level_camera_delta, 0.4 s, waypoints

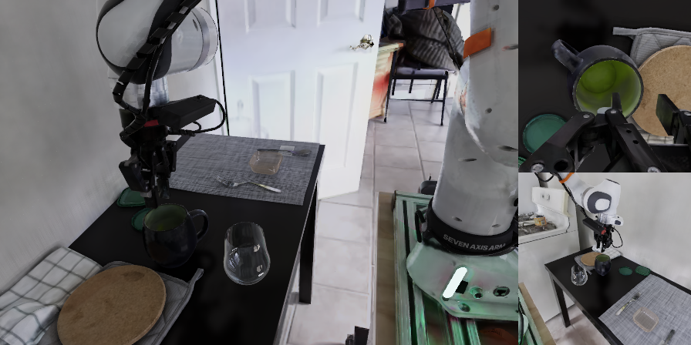R -204 373 509, 0 98 -19, -29 -18 -94, 40. Camera 542, -3 54 84, 100 5 0

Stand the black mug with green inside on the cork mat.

R490510486499503506501
